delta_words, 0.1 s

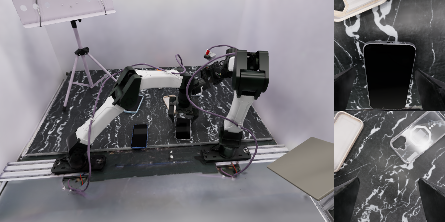R 200 587 887, -60 55 59, 71 2 71, 84. L 77 691 717, 0 97 25, 100 2 -7, 85. Camera 719, 0 66 75, 100 0 0

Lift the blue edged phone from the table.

R right 26 up 13 near 36 tipaway 0 open 1 L right 5 down 2 near 2 tipright 1 open 1
